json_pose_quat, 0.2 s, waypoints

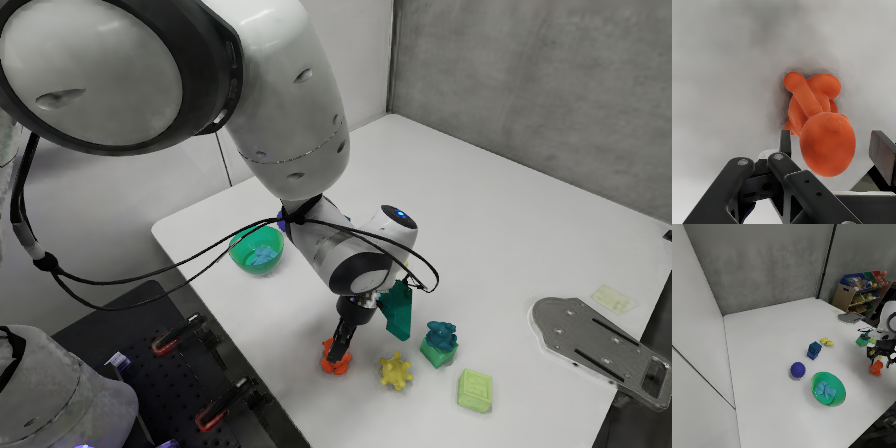R 400 -137 61, -35 10 -93, -83 -50 26, 61. Camera 169 -393 737, 50 54 -68, 72 -70 -2
{"arm": {"position": [0.400, -0.137, 0.061], "rotation": [0.050, 0.846, -0.499, -0.180], "gripper": 0.061}}

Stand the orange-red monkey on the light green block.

{"arm": {"position": [0.401, -0.136, 0.052], "rotation": [0.050, 0.846, -0.499, -0.181], "gripper": 0.062}}
